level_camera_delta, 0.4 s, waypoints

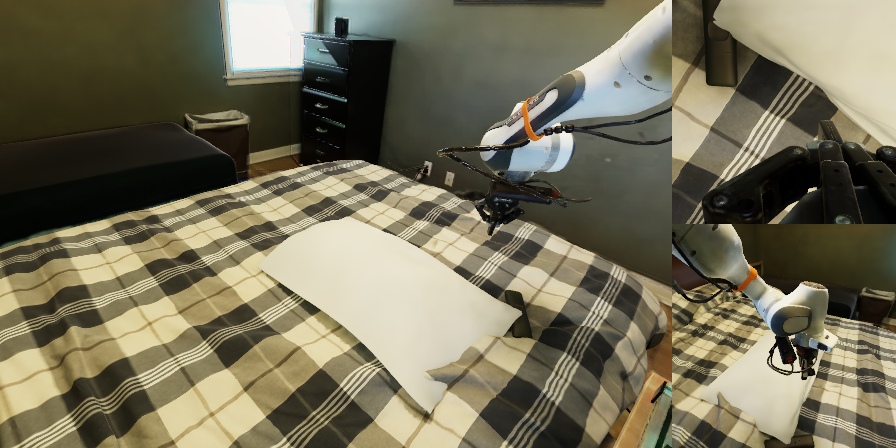R 455 483 810, 0 100 3, -98 -1 20, 0. Camera 747, 3 51 86, 100 -6 0

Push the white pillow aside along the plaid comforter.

R510579546497514500501
